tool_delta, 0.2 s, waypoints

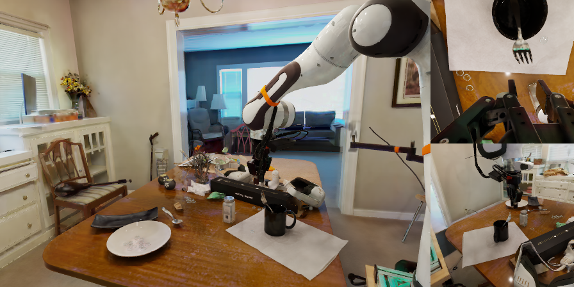R 169 328 902, -3 100 1, -71 -2 -70, 29. Camera 519, 0 19 98, 100 1 0

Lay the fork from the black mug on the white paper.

R523507520501482493526
